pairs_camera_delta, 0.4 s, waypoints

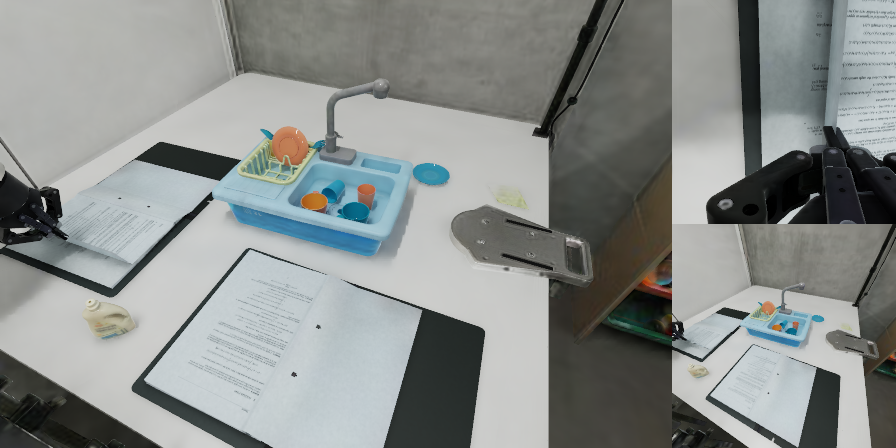R -556 21 704, 10 52 85, 34 -82 46, 2. Camera 559, 0 -73 -69

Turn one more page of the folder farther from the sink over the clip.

position x=+1 y=-3 z=-3 rotation rx=-0.2 ry=-0.3 rz=+0.1 grip=-2
